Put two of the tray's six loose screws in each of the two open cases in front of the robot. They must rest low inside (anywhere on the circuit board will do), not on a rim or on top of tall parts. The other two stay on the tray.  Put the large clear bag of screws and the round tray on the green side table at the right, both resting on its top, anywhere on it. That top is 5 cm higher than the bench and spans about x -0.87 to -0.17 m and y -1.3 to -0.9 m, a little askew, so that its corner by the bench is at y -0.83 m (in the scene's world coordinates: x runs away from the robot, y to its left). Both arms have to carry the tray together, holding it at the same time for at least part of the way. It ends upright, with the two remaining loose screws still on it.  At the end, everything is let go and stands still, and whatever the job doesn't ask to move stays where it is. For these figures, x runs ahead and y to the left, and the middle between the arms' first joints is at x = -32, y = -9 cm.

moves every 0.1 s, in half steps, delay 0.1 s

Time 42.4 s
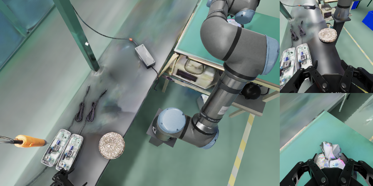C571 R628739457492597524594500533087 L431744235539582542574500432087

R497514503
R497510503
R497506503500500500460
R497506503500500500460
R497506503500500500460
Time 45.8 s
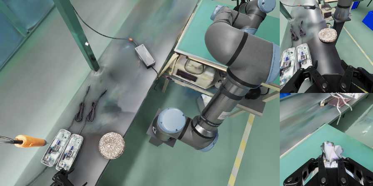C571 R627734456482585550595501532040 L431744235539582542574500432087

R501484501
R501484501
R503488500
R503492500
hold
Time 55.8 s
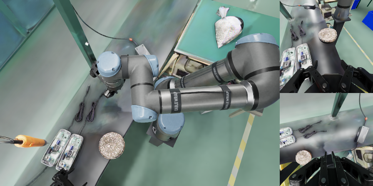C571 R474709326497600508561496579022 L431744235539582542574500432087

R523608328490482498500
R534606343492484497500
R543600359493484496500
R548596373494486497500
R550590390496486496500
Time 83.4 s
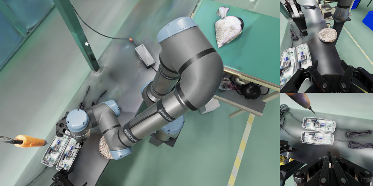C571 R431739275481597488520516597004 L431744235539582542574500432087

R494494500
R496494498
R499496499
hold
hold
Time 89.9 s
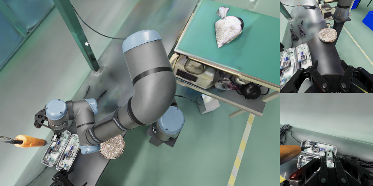C571 R399746282471594482518524595022 L431744235539582542574500432087

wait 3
R516500493500498497500
R557496476505492490500
R615492459511486482500
R682492445518476472500
R735494450524470467500
R767500464529464464500
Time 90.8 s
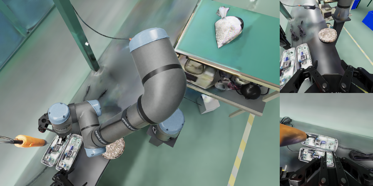C571 R410745278478596484514520597022 L431744235539582542574500432087

R714502480525472471500
R708510500526472473500
R682514516525474477500
R649514519520478481500
R607512518515484486500
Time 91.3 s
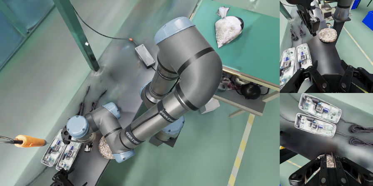C571 R443745275495600495501505600022 L431744235539582542574500432087

R565508513509490492500
R535506508506496495500
R518504505
R510502505
R506502503
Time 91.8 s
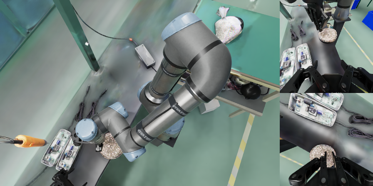C571 R453746276500600499495501600022 L431744235539582542574500432087

R504502502
hold
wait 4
R497510500
R497520500
R500530500
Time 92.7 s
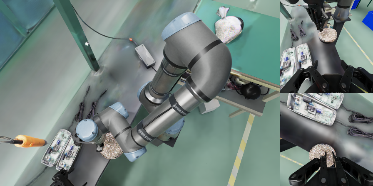C571 R454746277500600500496500600022 L431744235539582542574500432087

R500538500
R500540500
R500542500
R500534500
R500526500
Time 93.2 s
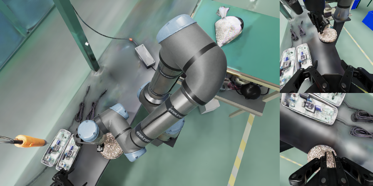C571 R454752276500600500496500600022 L431744235539582542574500432087

R500518500
R500510500
R501506501
hold
R501502501500498500478
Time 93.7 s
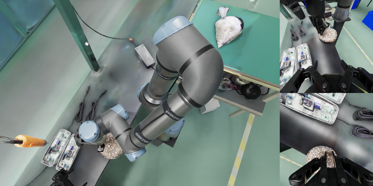C571 R454754276500600500496500600022 L431744235539582542574500432087

R500502500500498500478
R500500500500498500478
hold
R500500500500500500492
hold
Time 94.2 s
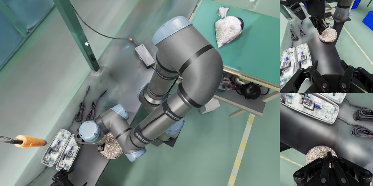C571 R454755277500600500495500600004 L431744235539582542574500432087

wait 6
R486478500498504504496
R472456499500508508496
R435430498498518518496
R402412498495526527496
R388408498493530531496
R383410498495530532496
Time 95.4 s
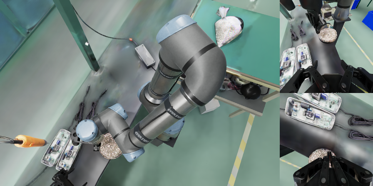C571 R449749276496600500500500600004 L431744235539582542574500432087

R410432497496524525496
R438452498497516517496
R463472499498508510496
R480486499498504504496
R489492500
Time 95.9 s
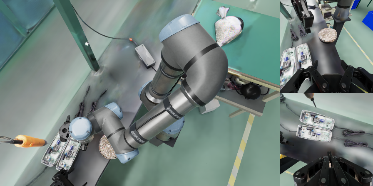C571 R436739276483599499512503599004 L431744235539582542574500432087

R494496500
R497496500
hold
hold
hold
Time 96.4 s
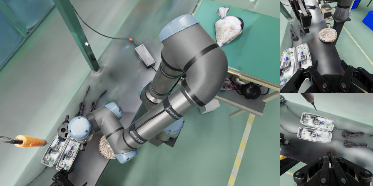C571 R435738276482598499513504599004 L431744235539582542574500432087

hold
R492506500501500501496
R480512499500502503496
R472516499
R463520499498504504496
R460522499498504504496
R459522500498504504496
R459524500500504506496
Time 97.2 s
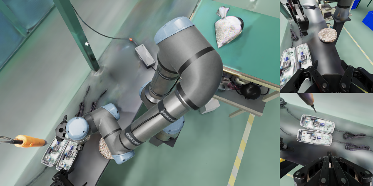C571 R431740276481598498514504599004 L431744235539582542574500432087

R458524501500504506496
R458524501500504506496
R456524500500506506496
R456524500498506504496
R456524500500506503496
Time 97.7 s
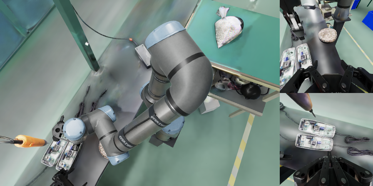C571 R425743276478598498516505599004 L431744235539582542574500432087

R456524500500506503496
R459522500500504503496
R459524500500504506496
R459524500500504506496
R469520499
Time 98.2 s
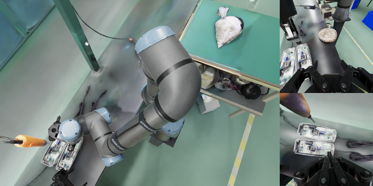C571 R418747276476597499519506598004 L431744235539582542574500432087

R473524501
R479526501
R484522501
R487524501
R492526500
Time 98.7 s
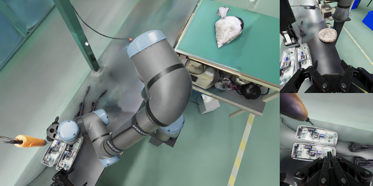C571 R414750276474597499519506598004 L431744235539582542574500432087

R494524500
R497520500
R499514501
R501510501500502500514
R501508501500502500507
